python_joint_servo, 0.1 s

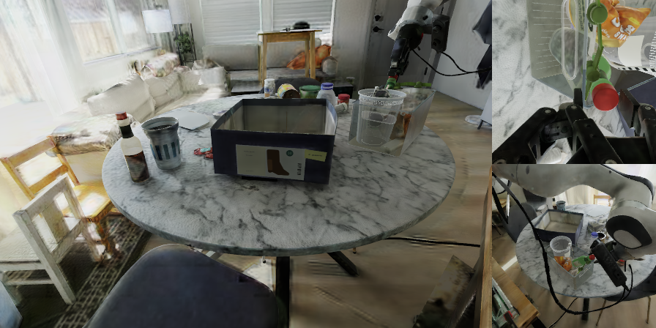R joints -34 44 -24 -78 39 82 -63, 454 -387 154, 1 64 -77, 4 76 64, 42. Camera 245 569 339, 59 -64 -49, -76 -65 -6
arm.servo_j([-0.602, 0.762, -0.419, -1.353, 0.672, 1.435, -1.099])
arm.gripper.move(0.042)

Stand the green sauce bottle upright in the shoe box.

arm.servo_j([-0.581, 0.719, -0.424, -1.423, 0.667, 1.479, -1.115])
